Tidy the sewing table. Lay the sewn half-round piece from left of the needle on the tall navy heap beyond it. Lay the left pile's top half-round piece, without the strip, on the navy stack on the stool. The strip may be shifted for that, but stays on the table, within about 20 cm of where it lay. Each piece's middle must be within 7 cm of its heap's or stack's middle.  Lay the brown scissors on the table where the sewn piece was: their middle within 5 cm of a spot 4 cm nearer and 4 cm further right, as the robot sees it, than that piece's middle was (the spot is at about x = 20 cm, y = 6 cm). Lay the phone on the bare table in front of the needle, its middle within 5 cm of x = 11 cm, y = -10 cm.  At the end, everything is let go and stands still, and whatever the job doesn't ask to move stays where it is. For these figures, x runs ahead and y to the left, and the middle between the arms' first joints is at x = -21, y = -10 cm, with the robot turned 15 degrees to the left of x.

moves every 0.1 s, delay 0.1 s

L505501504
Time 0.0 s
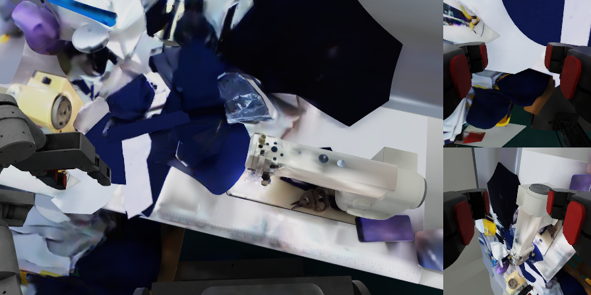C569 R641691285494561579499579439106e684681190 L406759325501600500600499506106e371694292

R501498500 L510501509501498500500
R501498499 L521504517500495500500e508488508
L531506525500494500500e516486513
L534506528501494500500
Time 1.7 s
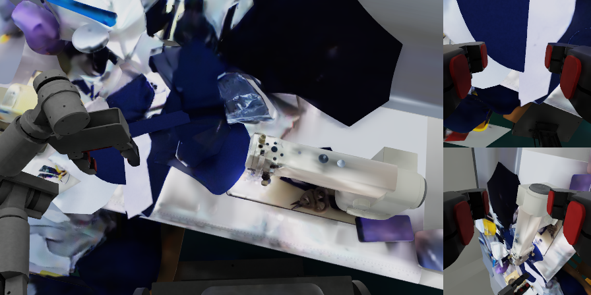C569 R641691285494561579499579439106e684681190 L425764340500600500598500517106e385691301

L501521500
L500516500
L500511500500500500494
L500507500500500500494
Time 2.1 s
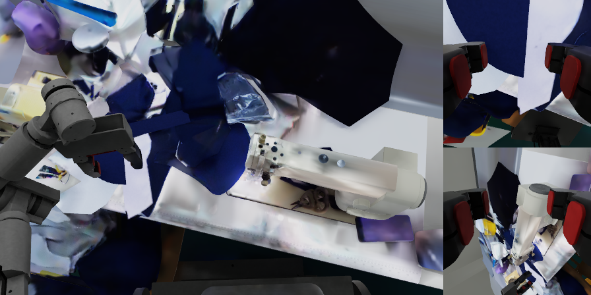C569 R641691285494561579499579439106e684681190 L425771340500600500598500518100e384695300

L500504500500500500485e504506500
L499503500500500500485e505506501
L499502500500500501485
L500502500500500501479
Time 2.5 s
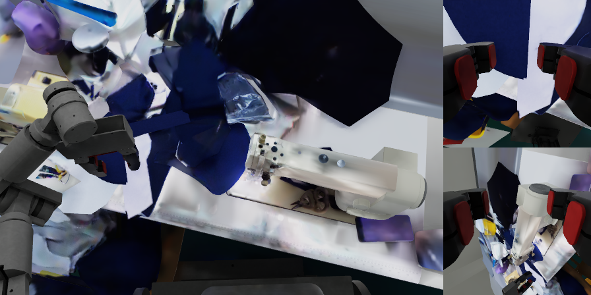C569 R641691285494561579499579439106e684681190 L425773340500600501598500518064e385698300

L500502500500500500491
L500502500500500500482
L500502500500500500476
L499503500500500500486
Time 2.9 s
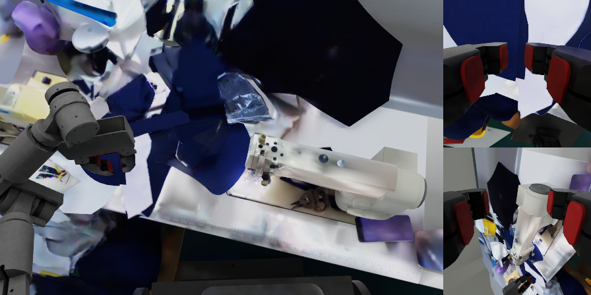C569 R641691285494561579499579439106e684681190 L425774340499600500598500518025e385698300

L499504500500500500496
L500504500
L500503500500500500496
L500503500
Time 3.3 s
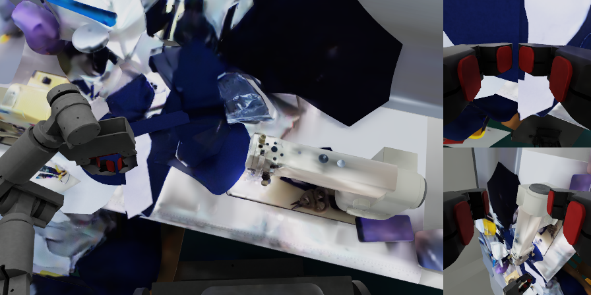C569 R641691285494561579499579439106e684681190 L425775340500600500598500518003e385699299

L500503500
hold
L499494500
L499487500
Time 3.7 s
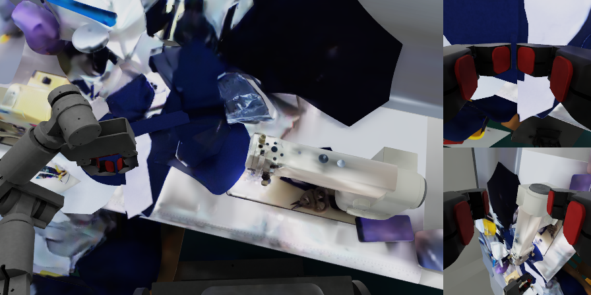C569 R641691285494561579499579439106e684681190 L426776340500600500598500518002e385699299

L500484500
L500483501
L500491500
L500498500
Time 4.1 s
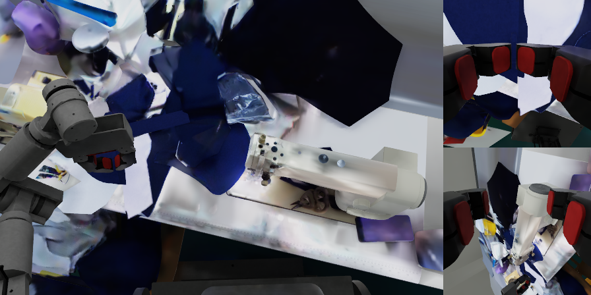C569 R641691285494561579499579439106e684681190 L425770341499600501598500518002e386696300

hold
hold
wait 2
R497505510497497499500 L501499494
R495509519494494498500 L502499488
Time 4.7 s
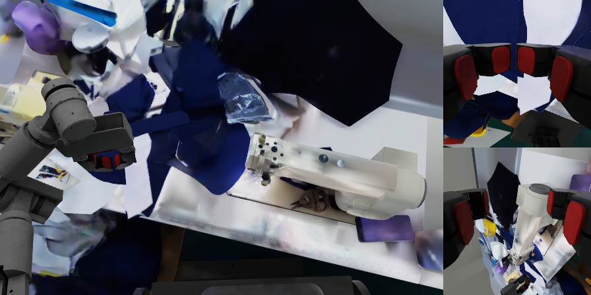C569 R641692286494562578500579438106e684680190 L425770340499600501598500518002e386696300

R486501537496488491500 L503498474
R479493553499483484500e504459511 L504496463499501500498
R476487558502481481500e498452508 L502494458498504500498
R475484557503482481500 L501492457498506500498e483491495
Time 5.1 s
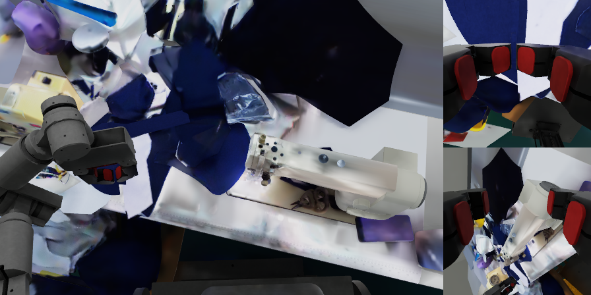C569 R633691303489565575525575438106e685667194 L428768328500600500599500516002e384698299

R471484556504482481500 L497491458495512499498e479483494
R468487556504481480500 L492490459492517498498
R462490554505481479500 L492492467490518498498
R457494552505482480500 L491494474490518498498
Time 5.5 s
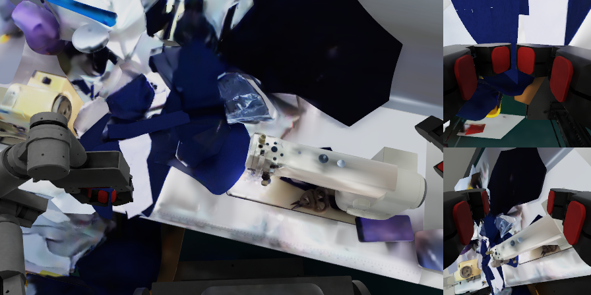C569 R619684326487563577562566457106e678643198 L427765310501600491600498497002e378694297

R451497548505482481500 L490494476489520498498e493487499
R448501545505482481500 L489494476487522497498e495485500
R447502545505483480500 L488494476487521497498
R446503545505483480500 L489496476488521497498
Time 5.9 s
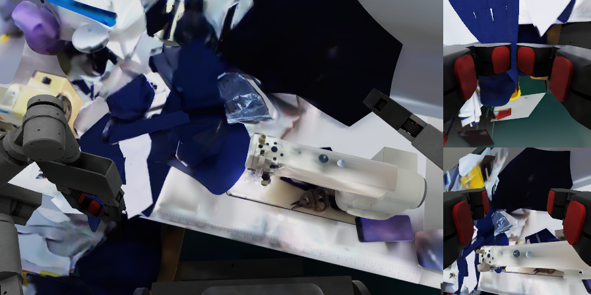C569 R597683346484560578586547482106e657618205 L422762300500596473594491467002e377691297

R446504545504482481500 L490499473489522496498
R445504545504482481500 L491502469489522495498e497499499
R450504541506482481500e455480541 L491510461489521494498e488503493
R455504536507482481500e459488533 L492517456490521492498
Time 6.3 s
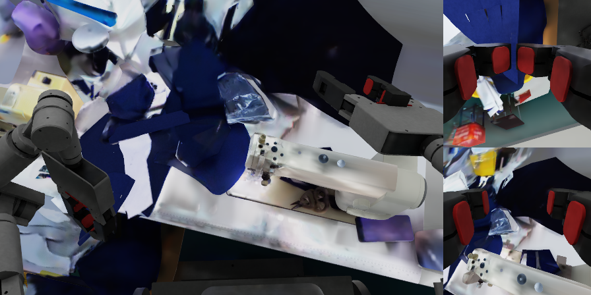C569 R574684364480558579597521510106e638604224 L419763287495591459578477441002e377693297

R464503529509481482500 L494523457492519492498
R471503523510481483500 L495526460493516493498
R481503515511481483500 L497534473496511495498e488518486
R486503509513480484500 L499542484499506497498e489518486
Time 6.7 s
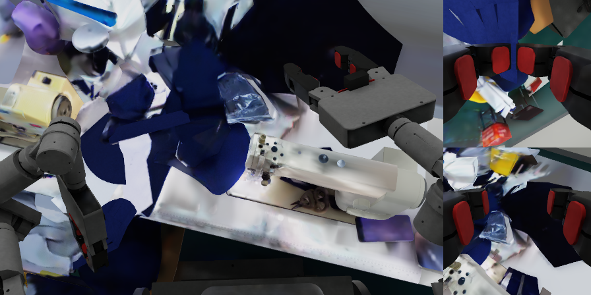C569 R559685376472552580592492538106e622601231 L417773270493586450556462427002e373702291

R490503497510479484500e455507486 L501547493501502498498
R495503487508479484500e502501497 L501549498502501499498
R499506471503479484500 L501544500503500500498
R504507459499479484500 L501539500503500500498
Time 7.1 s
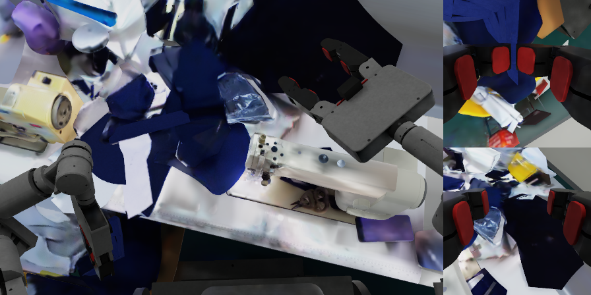C569 R556687373459549577572466560106e611602226 L417792267493587452552462424002e370712285

R508507442496477481500e515506471 L500537500503500500498e502528483
R513515427492476478500 L499536500e503529481
R517518426491478479500 L499525500502500499498
R512513432491480482500 L500515500
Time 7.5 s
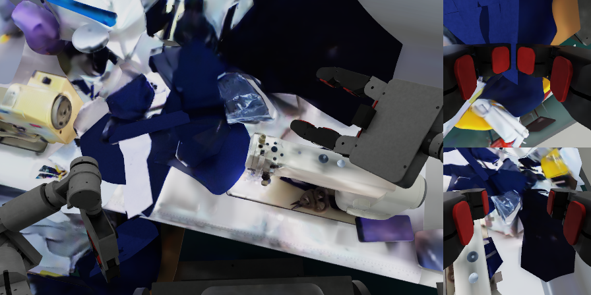C569 R559690348451565558539456581106e619604217 L417807267493589455552465422002e371721279

R508509454494487487500 L500508500
R505506471496492492500 L500502500e505510496
R503502487498496496500 Le506509497
R501501496
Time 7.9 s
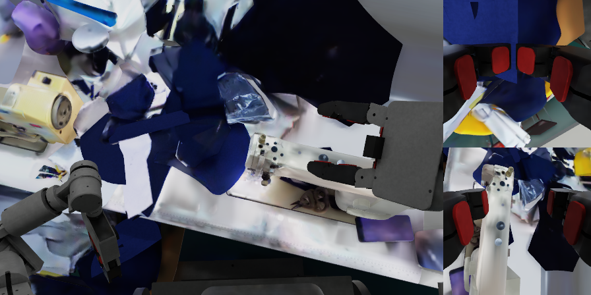C569 R563694331454577544516458589106e617605213 L418810267494590456552465422002e371724276

hold
hold
hold
R501505493500498498500 L500499500500500500538
R502509486499496496500 L500498500500500500538
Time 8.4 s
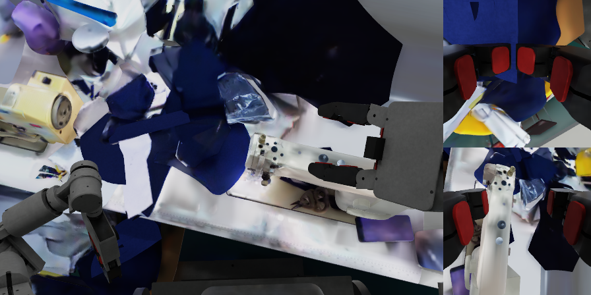C569 R563694330454577544515458589106e617605213 L418810267494590456552465422011e371725276

R505520471497491490500 L500496500500500500540
R508530458496486486500 L500494500500500500538
R509535451495484484500 L500490500500500500540
R510536449495483483500 L500487500500499500531
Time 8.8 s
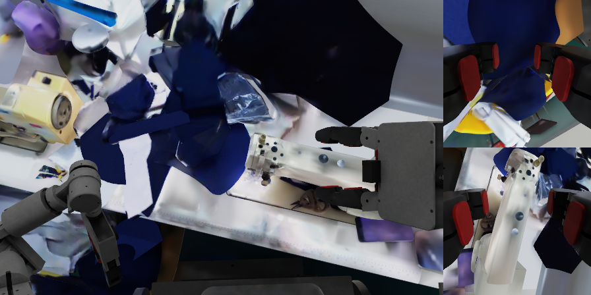C569 R566701319460584536498459591106e616606210 L417809267494590456552465422077e371725276

R510537449495483483500e494505488 L500482500500500500516
R509538450495484484500e493505488 L500479500
R505540459496485484500 L501463502499501500500
R502543468496485484500 L502446504498502500500
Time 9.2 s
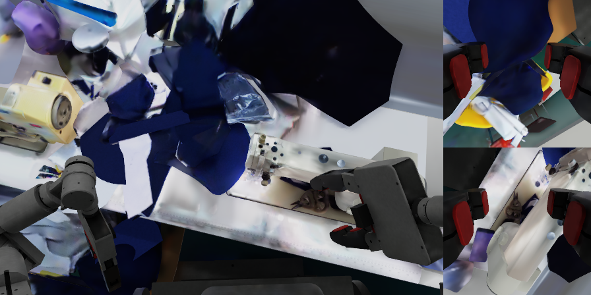C569 R570720295477595521462472588106e611608206 L418799267494589456552465422106e371720280

R498546480496487486500 L503440508497504499500e504455530
R495547490496489487500 L504439510496505498500e504447529
R490550500497491488500 L512447522499507496500
R487553507498492489500e466498545 L520455529502509495500
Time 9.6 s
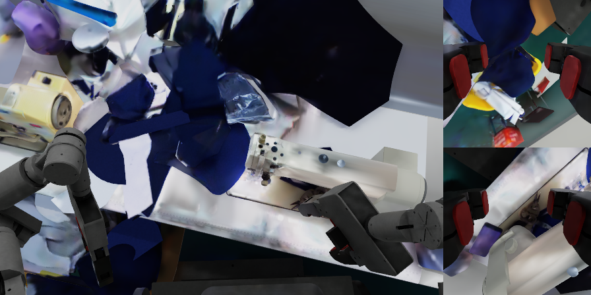C569 R569739288495599514442486580106e597609211 L419775271493588452546460421106e374703292

R487552510498492489500e468500552 L528465536506510495500
R487550510497492490500 L534471543509510494500e530468521
R491536506498495493500 L540477544510510494500e533472518
R495523503499497495500 L543481542511510495500
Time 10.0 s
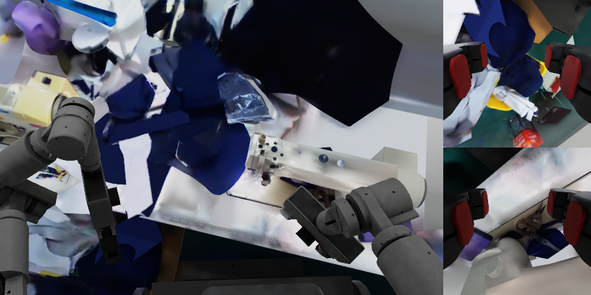C569 R564760291508599511432497573106e582610228 L431760288494592462531465411106e386691302

R498511501e502497523 L546487537510510495500
R500503500 L548492534509509496500
L552497531509508496500
Re509495511 L556501529509508496500e550502505
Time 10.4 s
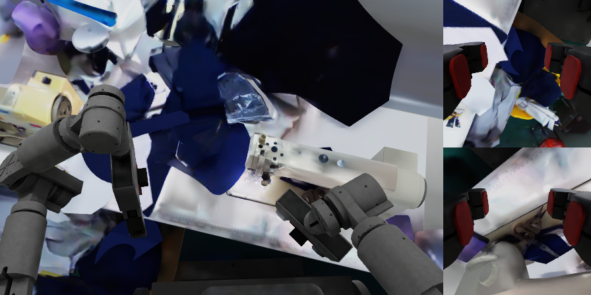C569 R563764292511599511430500572106e580611235 L451756304495597476516477404106e403684308

Re512493515 L556503527509508497500e551505502
L555504525509508497500
L555507525509507497500
L556511525508506498500
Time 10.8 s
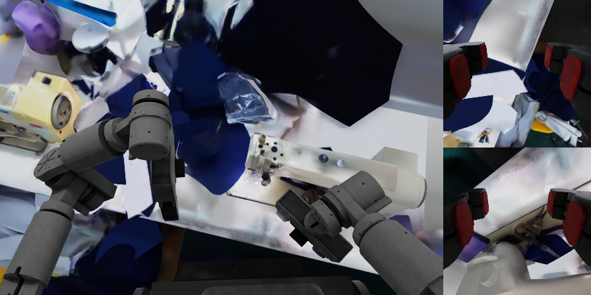C569 R563764291512599511431500572106e582610239 L474758317498599490504490401106e423684309

Re513494517 L556516522507505498500e547508490
Re514494519 L554521519506504499500e547514487
L538518513504502500500
L524511506503501500500
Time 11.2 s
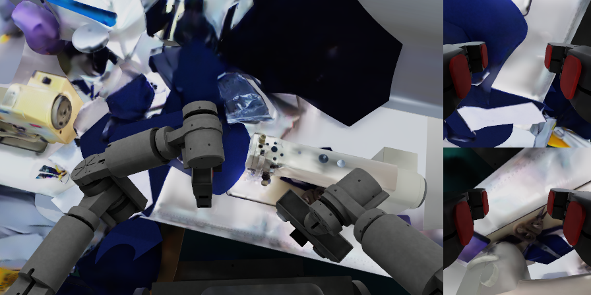C569 R564765291512599511430501572106e584608242 L497764327499600500497500400106e440685306

L512504502
Re508497510 L502501501
Re507498509
hold
